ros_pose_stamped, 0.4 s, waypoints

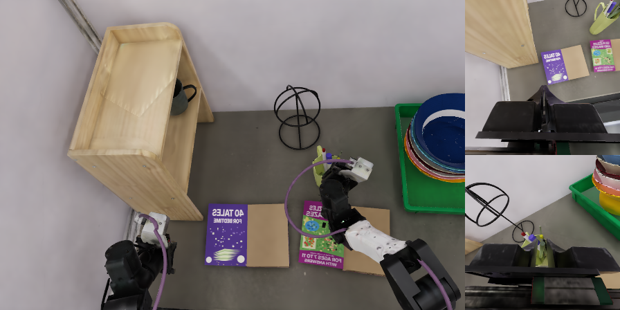R 497 -117 141, 95 -25 -17, -30 -88 -37, 20. L 207 310 278, 80 -13 -58, -16 -99 0, 0. Camera 2 -14 1154, 45 19 -87, 9 -98 -17
right_pose: {position: {x: 0.4973, y: -0.1172, z: 0.1408}, orientation: {x: -0.727, y: 0.243, z: -0.641, w: 0.043}}
right_gripper: {position: 0.0196}
left_pose: {position: {x: 0.2067, y: 0.3102, z: 0.2777}, orientation: {x: 0.886, y: -0.072, z: 0.457, w: 0.038}}
left_gripper: {position: 0.0000}

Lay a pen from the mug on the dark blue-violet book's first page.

right_pose: {position: {x: 0.4916, y: -0.1185, z: 0.1458}, orientation: {x: -0.723, y: 0.247, z: -0.644, w: 0.047}}
right_gripper: {position: 0.0200}
left_pose: {position: {x: 0.2072, y: 0.3102, z: 0.2786}, orientation: {x: 0.886, y: -0.067, z: 0.457, w: 0.035}}
